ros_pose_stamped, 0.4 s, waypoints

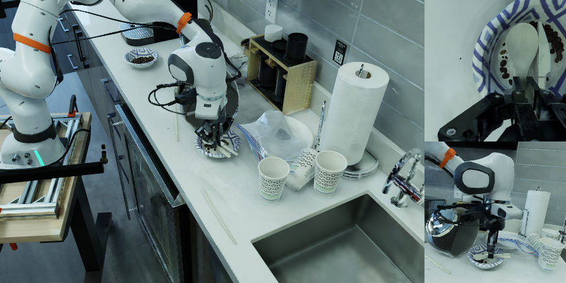R 585 -91 50, 7 4 -100, 87 48 8, 12. Camera 506 -1091 921, 5 76 -65, 100 -6 0
pose: {position: {x: 0.5845, y: -0.0913, z: 0.0498}, orientation: {x: 0.509, y: 0.860, z: 0.035, w: 0.020}}
gripper: {position: 0.0117}

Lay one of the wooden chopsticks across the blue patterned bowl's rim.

pose: {position: {x: 0.5668, y: -0.0815, z: 0.0930}, orientation: {x: 0.529, y: 0.847, z: 0.050, w: -0.003}}
gripper: {position: 0.0267}
